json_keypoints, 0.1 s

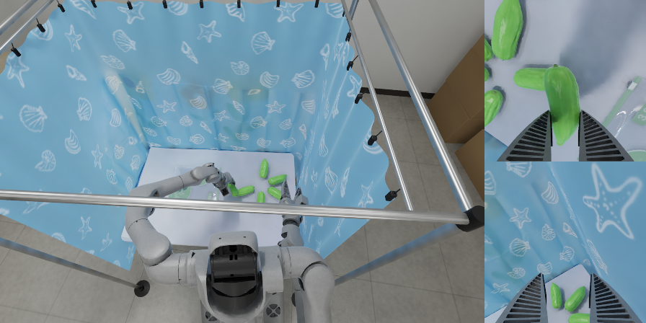R 399 -277 344, 91 -21 -37, -37 -83 -42, 71. L 557 34 94, 29 -22 -93, -28 91 -31, 42. Camera -143 -28 1417, 55 -1 -84, -6 -100 -2
{"right": {"points": [290.1, -251.3, 387.6, 415.4, -239.1, 362.6, 382.1, -315.0, 324.7]}, "left": {"points": [522.1, 60.5, 206.0, 548.3, 61.7, 84.9, 565.4, 5.4, 103.8]}}

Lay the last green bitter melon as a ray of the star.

{"right": {"points": [290.1, -251.4, 387.6, 415.5, -238.9, 362.7, 382.1, -315.2, 324.6]}, "left": {"points": [539.4, 32.2, 205.8, 567.6, 32.5, 85.9, 588.2, -16.2, 103.6]}}
